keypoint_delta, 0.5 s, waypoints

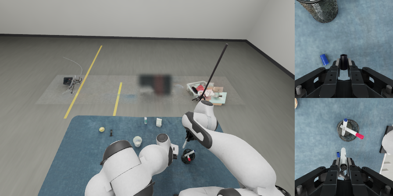R 319 855 425, -11 98 -17, 5 -17 -98, 14. L 198 1048 348, 25 97 -5, -19 0 -98, 14. Camera 1124, 2 72 69, 100 -3 0

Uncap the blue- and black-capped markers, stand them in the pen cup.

R507492504529498474527500501 L524501491484505526478504499
